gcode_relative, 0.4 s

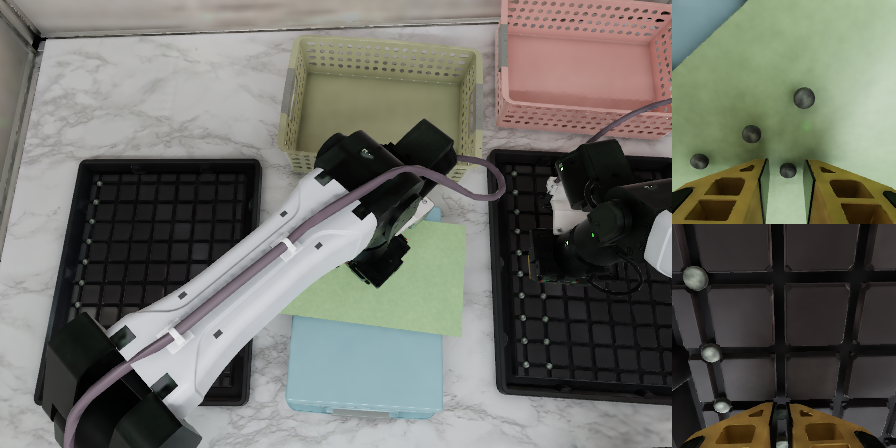R 286 -264 34, -1 0 -100, -7 -100 0, 7. L 298 3 100, 1 -1 -100, -72 -69 0, 18. Camera 145 32 694, 32 0 -95, -3 -100 -1

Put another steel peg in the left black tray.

T1 G91 G1 X0.0 Y0.0 Z0.0 A0.0 B0.0 C0.0 S18.0
T2 G91 G1 X-0.8 Y-0.5 Z0.2 A0.1 B-0.3 C0.0 S4.8
